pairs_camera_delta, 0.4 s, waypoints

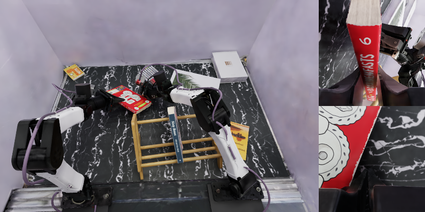R -96 -37 1003, -83 10 54, 24 -82 52, 0. L -183 -24 884, 54 -26 80, 30 -83 -47, 17. Camera 830, -2 -56 -83

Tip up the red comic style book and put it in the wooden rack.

R: position x=+15 y=-36 z=-22 rotation rx=-0.6 ry=+0.6 rz=-0.7 | L: position x=+27 y=-38 z=-25 rotation rx=+1.5 ry=-8.7 rz=+3.4 grip=-14
